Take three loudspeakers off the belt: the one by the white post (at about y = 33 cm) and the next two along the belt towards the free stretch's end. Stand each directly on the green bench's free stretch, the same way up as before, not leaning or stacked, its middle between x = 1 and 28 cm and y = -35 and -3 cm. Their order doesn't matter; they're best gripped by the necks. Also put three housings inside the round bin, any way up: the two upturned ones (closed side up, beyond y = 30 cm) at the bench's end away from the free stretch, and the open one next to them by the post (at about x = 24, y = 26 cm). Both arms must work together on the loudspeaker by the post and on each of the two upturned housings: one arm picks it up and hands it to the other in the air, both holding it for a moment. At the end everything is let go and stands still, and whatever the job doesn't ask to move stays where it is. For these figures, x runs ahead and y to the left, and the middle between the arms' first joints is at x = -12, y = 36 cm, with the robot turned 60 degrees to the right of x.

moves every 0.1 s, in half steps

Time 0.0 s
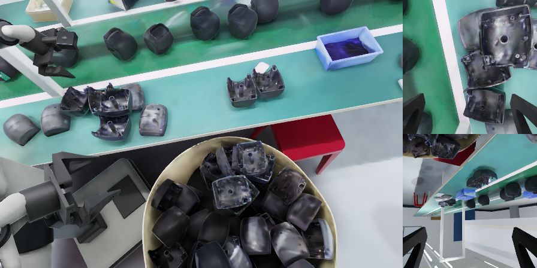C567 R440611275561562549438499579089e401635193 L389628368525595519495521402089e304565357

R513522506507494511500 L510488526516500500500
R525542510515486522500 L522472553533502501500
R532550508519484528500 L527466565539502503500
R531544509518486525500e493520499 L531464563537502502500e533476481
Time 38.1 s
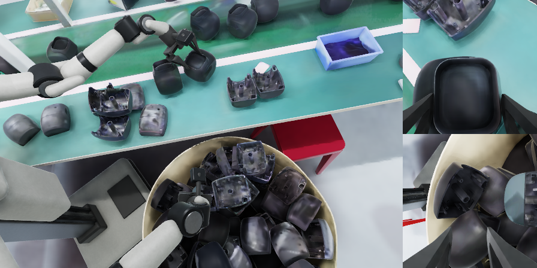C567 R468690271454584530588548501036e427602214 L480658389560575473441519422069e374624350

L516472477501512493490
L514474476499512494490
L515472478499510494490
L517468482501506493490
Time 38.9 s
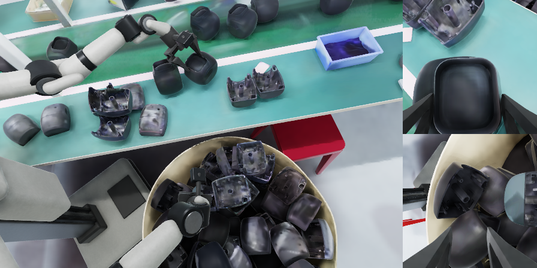C567 R468690271454584530588548501036e427602214 L481657386559575469436520426069e375621350

L512478492502502494490
L505494494
hold
hold
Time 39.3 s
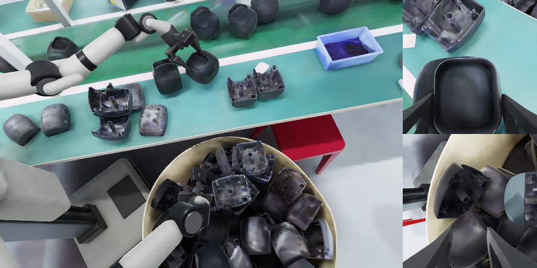C567 R468690271454584530588548501036e427602214 L482655385559574469436521426069e375621350

hold
L501514498
L500526497
L498530499498500499490
L498526499
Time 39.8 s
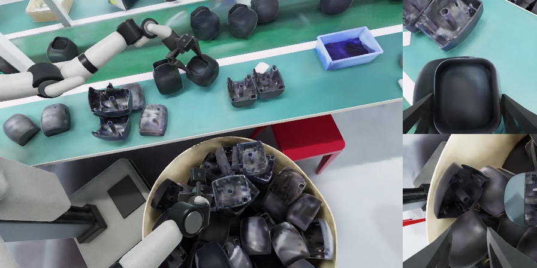C567 R468690271454584530588548501036e427602214 L482660384559574469436520426069e375623350

L502518501
L502514501
L500514500
L502506501
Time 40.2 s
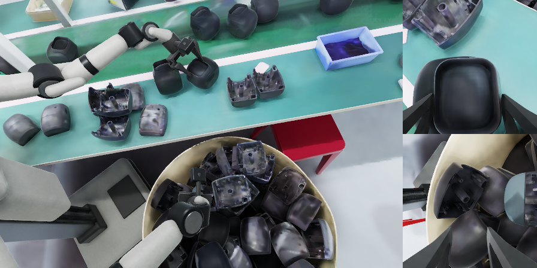C567 R468690271454584530588548501036e427602214 L482663384560574468436520426069e375623350

L502508501
L502512501
L502510501
L502504501
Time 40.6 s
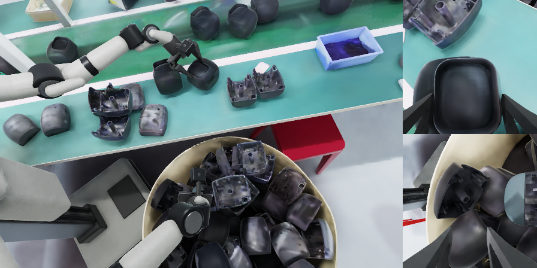C567 R468690271454584530588548501036e427602214 L482664384560573468436520426069e375623350

L500504503
hold
hold
hold
hold
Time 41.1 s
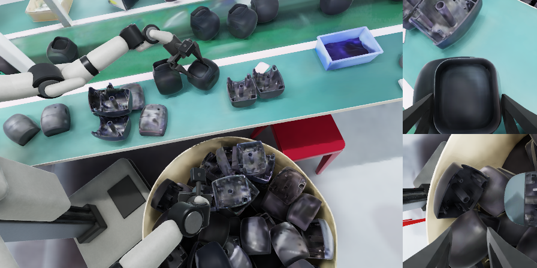C567 R468690271454584530588548501036e427602214 L482664384560573468436520426069e375623349

hold
hold
hold
L499502502501500498523
L499502502501500498523
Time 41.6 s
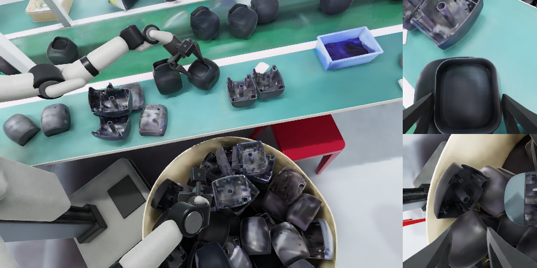C567 R468690271454584530588548501036e427602214 L483664384561573469436522426079e375624349

L497502500500500500520e500498500
L496510499e502494501
L495510503e502496497
L497506500
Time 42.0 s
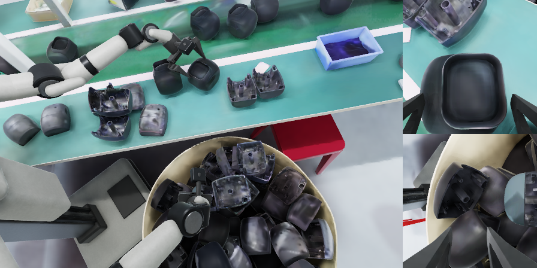C567 R468690271454584530588548501036e427602214 L482664386562573470437523426090e375623350

L502504491
L501502493
hold
L488468506
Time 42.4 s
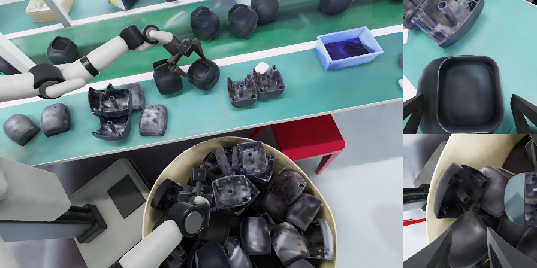C567 R468690271454584530588548501036e427602214 L482663384561573469436522426090e374624350

L477440510
L471422510507508501500
L471422505513514503500
L481438485519522502500
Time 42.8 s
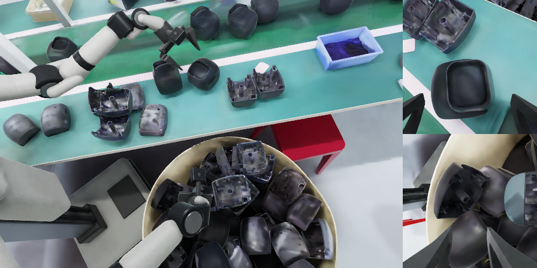C567 R468690271454584530588548501036e427602214 L477649383558575468430525433090e370627353

L491444473523526500500
L496454466524530502500
L495456468524530502500e489460520
L497452469524528502500e488452521
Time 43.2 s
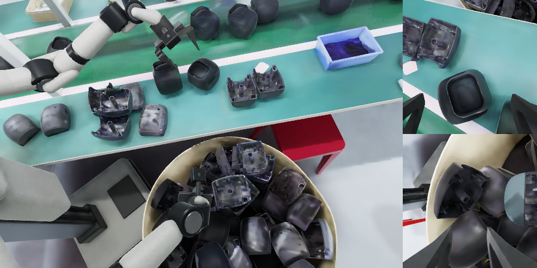C567 R468690271454584530588548501036e427602214 L477639374550581468417533455090e369623356

L493452477524526502500
L493456479524526502500
L494460469524528502500
L496458466524530502500e498440506
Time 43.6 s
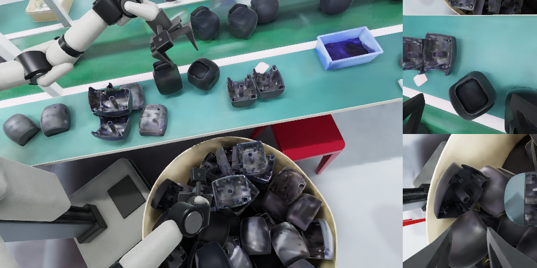C567 R468690271454584530588548501036e427602214 L476631368543586472410538479090e369615357

L496456466523530503500e498430503
L497448475526526500500
L497448475524526499500
L497460469523528503500e505440484
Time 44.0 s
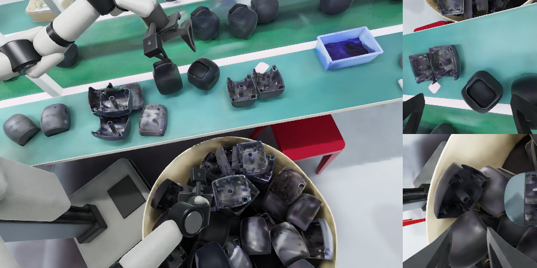C567 R468690271454584530588548501036e427602214 L475623362537591479408538504090e370604356

L498464470520526503500e506434479
L501468480514516498500
L502480491505504497500
hold
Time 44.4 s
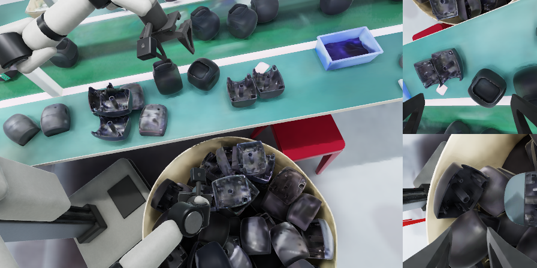C567 R468690271454584530588548501036e427602214 L474618358534592483408537516090e371597353

hold
hold
hold
L502498497501502498500e501498498
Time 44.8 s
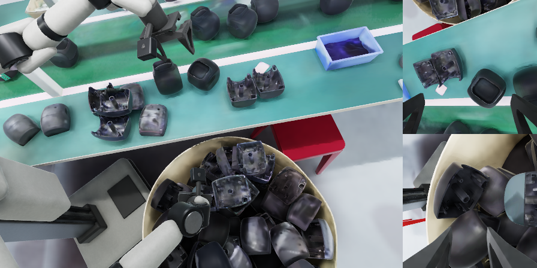C567 R468690271454584530588548501036e427602214 L475618358534592483408537516090e371597353

L501496486510510497500e500496497
L499494469522520497500e500492497
L499490450535530497500e498486496
L494490437544540497500e497482495
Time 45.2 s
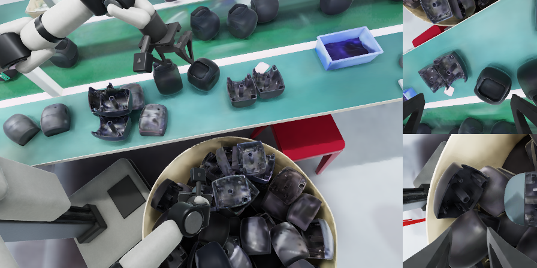C567 R468690271454584530588548501036e427602214 L474619350533594493413533536090e370596353

L485502426550548499500e493480497
L472520419554556502500e488478498
L456538414559562506500e487476497
L439558413560568512500e486476499
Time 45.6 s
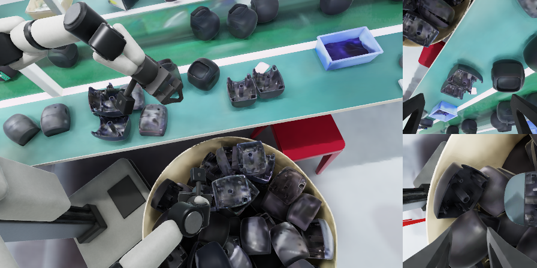C567 R468690271454584530588548501036e427602214 L466626331532594516438508578090e368592353

L417580421559574519500e484476498
L395598436557576528500e481474498
L369610452554576535500e478474498
L346614475550576540500e476474501
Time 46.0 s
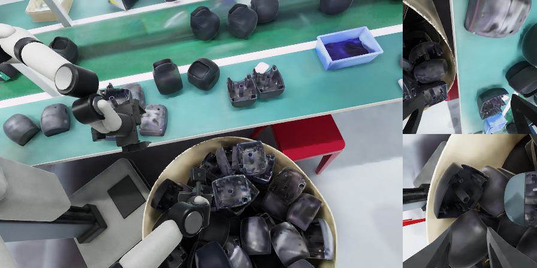C567 R468690271454584530588548501036e427602214 L441649317525590536493465593090e364587353

L325612498545574546500e472474503
L310602520539570554500e472474503
L301584538533564557500e472474500
L296562550528558558500e470474502
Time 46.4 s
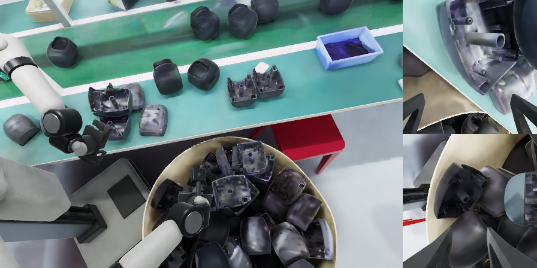C567 R468690271454584530588548501036e427602214 L399671321510587549554454570090e359583353

L300540555524552560500e470476502
L310518555518546558500e472476500
L325500552513540554500e472478500
L346486549510532549500e474480500
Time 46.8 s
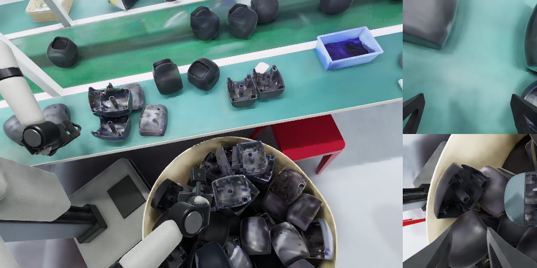C567 R468690271454584530588548501036e427602214 L358675331491581558588479543090e353579354

L371480540508526542500e480484499
L398476531505520535500e483486499
L430480523503514525500e487490500
L463486514503508512500e491492498
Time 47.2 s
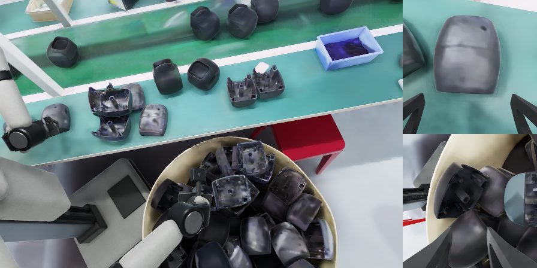C567 R468690271454584530588548501036e427602214 L338671337480576562595499532090e350577354

L488494508e496496499
L502498504
L503498502
L503498502
L503498505
L505498504
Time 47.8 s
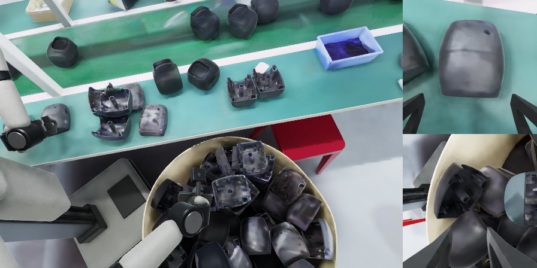C567 R468690271454584530588548501036e427602214 L337671337480575563595500531090e350577354

L503500502
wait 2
L499522507502502501500
L497538513504504501500
L501542511
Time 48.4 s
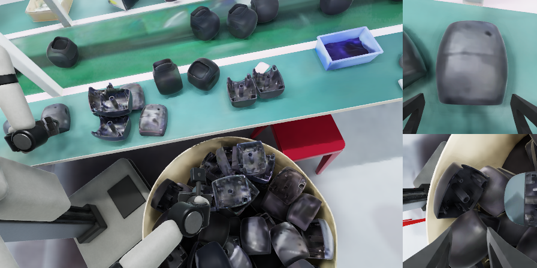C567 R468690271454584530588548501036e427602214 L336675339480574564596501529090e353580354

L503534502
L503530502501502498500e524514489
L502526501e524510486
L504520501
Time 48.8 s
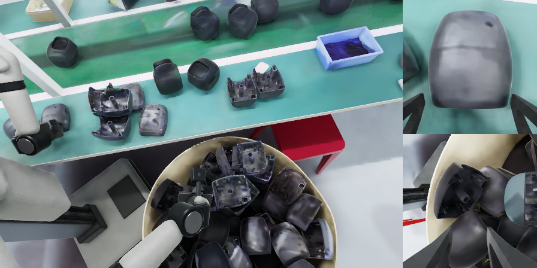C567 R468690271454584530588548501036e427602214 L337680340481573565596500528090e356583353

L503516502
L500516500
L501518498
L501520498
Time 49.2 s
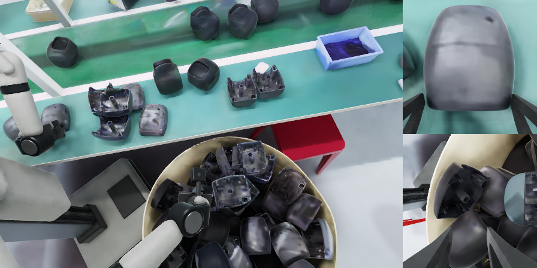C567 R468690271454584530588548501036e427602214 L337682340481573565596500528090e358586353

L501518498e515506491
L501510498e510500490
L503504500
hold
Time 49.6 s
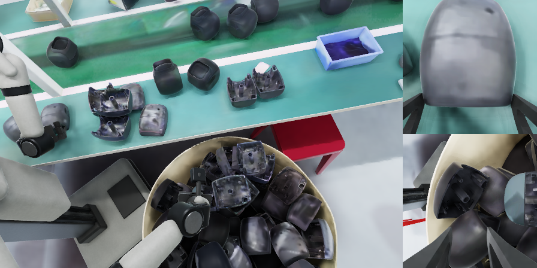C567 R468690271454584530588548501036e427602214 L336684340481573565596500528090e359586352

hold
hold
R474492513514492508500 L502502501500500500460
R448484527526484516500 L502502501500500500460
R436480528529482518500 L502502501500500500460
